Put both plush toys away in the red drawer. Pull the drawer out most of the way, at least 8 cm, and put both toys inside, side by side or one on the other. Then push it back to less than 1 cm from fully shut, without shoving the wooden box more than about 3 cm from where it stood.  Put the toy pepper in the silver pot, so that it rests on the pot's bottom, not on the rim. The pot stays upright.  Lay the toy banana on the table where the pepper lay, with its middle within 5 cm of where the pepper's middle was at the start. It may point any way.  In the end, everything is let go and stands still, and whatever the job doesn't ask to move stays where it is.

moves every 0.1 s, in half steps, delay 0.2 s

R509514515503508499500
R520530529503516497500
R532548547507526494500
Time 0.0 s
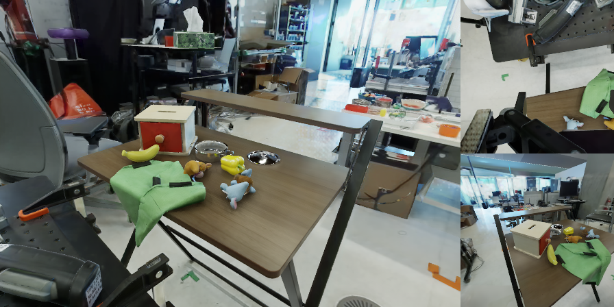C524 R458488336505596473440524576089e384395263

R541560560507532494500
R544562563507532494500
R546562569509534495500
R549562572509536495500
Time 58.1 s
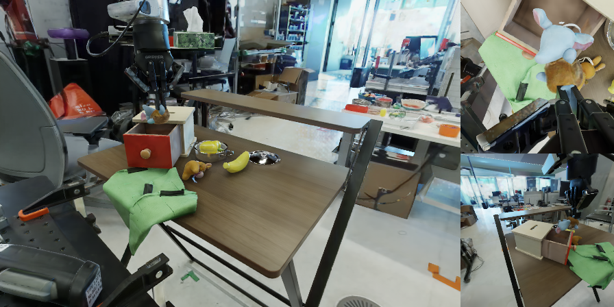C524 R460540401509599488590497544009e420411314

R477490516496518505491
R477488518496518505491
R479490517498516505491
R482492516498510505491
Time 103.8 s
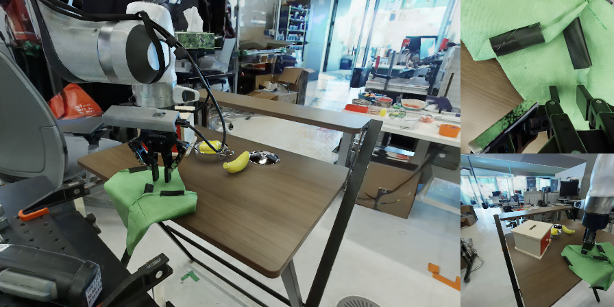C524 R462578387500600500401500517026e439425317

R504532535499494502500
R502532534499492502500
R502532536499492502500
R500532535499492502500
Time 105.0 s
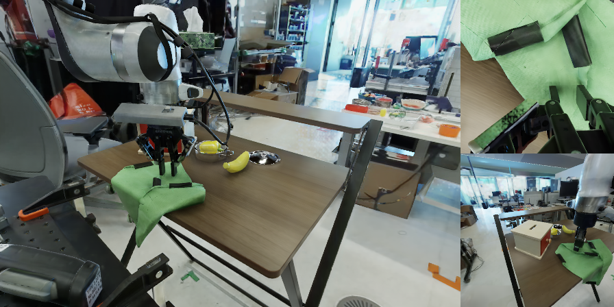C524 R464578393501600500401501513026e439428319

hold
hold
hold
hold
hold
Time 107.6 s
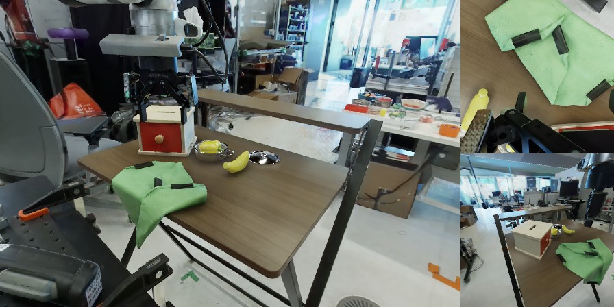C524 R464547390501600500401501513088e429409304

hold
hold
hold
hold
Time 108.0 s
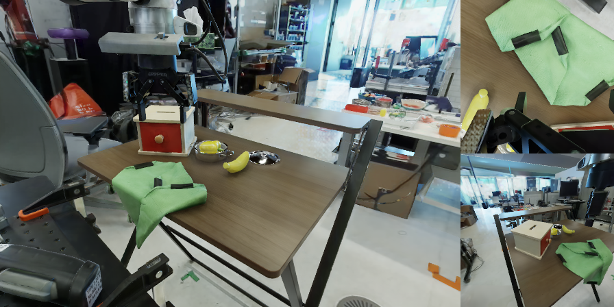C524 R464547390501600500401501513088e428409303

hold
hold
hold
hold
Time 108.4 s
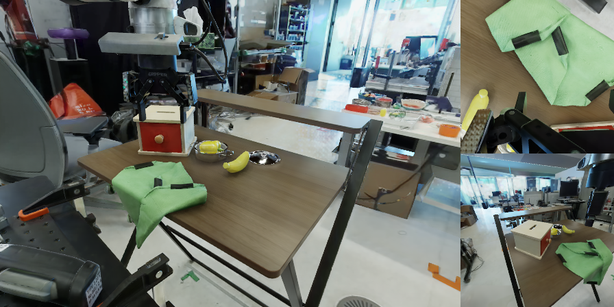C524 R464547389501600500401501513088e428409303

hold
hold
hold
hold
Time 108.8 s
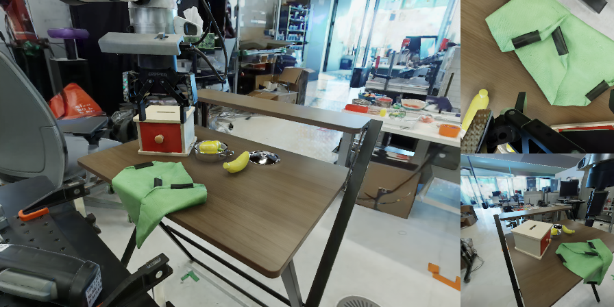C524 R464547389501600500401501513088e428409303

hold
hold
hold
hold
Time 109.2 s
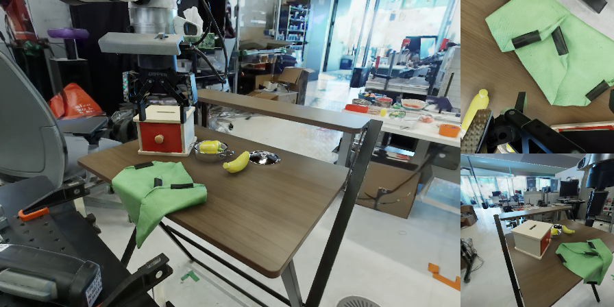C524 R464547389501600500401501513088e428409303

done
